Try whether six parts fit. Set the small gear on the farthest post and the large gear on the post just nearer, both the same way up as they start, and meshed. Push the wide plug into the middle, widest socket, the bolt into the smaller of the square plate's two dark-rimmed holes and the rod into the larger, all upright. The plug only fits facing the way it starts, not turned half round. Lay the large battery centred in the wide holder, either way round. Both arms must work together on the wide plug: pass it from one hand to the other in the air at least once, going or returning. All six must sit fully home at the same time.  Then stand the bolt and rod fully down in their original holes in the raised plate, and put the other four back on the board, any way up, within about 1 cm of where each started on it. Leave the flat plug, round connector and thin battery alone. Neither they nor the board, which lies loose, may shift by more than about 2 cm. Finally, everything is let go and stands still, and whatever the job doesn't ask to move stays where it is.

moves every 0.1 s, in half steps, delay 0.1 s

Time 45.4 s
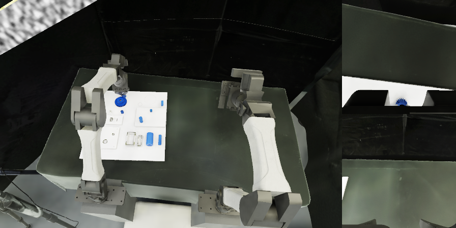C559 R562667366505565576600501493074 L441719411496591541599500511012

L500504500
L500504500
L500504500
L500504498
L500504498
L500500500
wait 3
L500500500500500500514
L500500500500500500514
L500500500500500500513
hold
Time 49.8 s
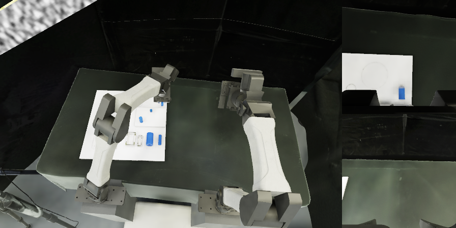C559 R562667366505565576600501493074 L492711395497587548600502503026

L500492500
L500492500
L500494502
L500496502
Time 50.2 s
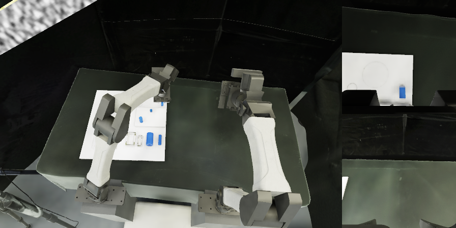C559 R562667366505565576600501493074 L492710394497587548600502503026

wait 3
L500508506
L501516512
L501526520500498498500
L502536528
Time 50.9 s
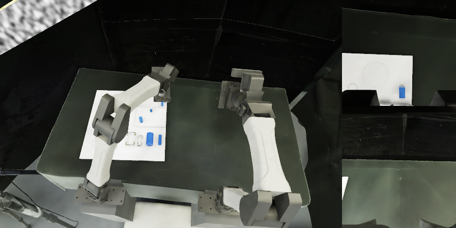C559 R562667366505565576600501493074 L492710395497587549600501503026

L502546530500498498500
L502560528
L497568518
L495568514494498500500
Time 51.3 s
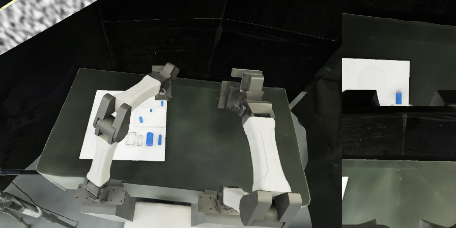C559 R562667366505565576600501493074 L494710397499586551600499504026

L495560510
L494556506
L494556502492500501500
L492558499492500503500
